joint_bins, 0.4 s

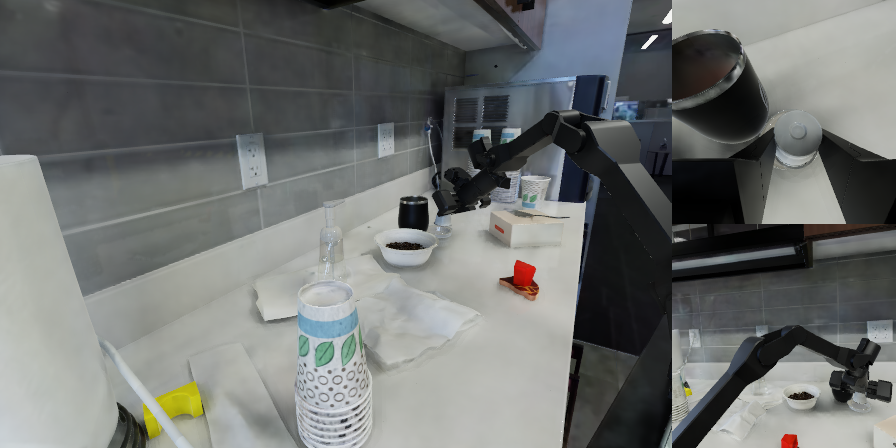R joints -37 138 112 -19 -22 -15, 537 -320 70, 74 -8 -66, -18 -98 -8, 31. Camera 48 534 342, 71 -64 -29, -68 -74 -5

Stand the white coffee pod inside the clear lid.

129 140 142 128 126 128 73
